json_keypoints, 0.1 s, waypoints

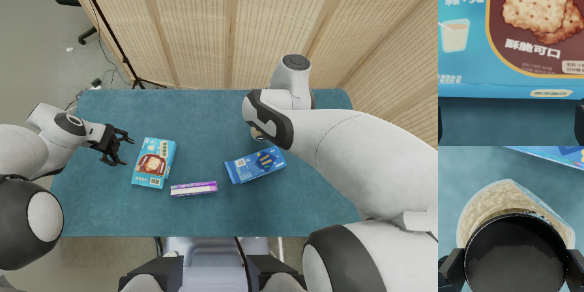R 615 -211 155, 1 1 -100, -59 81 1, 63. L 519 353 76, -8 -52 -85, -99 15 0, 85. Camera 239 -21 859, 37 0 -93, 0 -100 0
{"right": {"points": [613.8, -212.6, 275.5, 639.1, -244.4, 155.2, 590.5, -177.7, 155.7]}, "left": {"points": [529.2, 415.7, 178.2, 467.5, 361.1, 76.5, 570.9, 345.1, 76.2]}}

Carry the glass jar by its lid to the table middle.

{"right": {"points": [609.9, -213.6, 294.1, 622.5, -230.7, 174.1, 597.1, -196.6, 174.1]}, "left": {"points": [529.5, 415.7, 178.4, 467.3, 361.1, 76.9, 571.0, 345.0, 76.3]}}
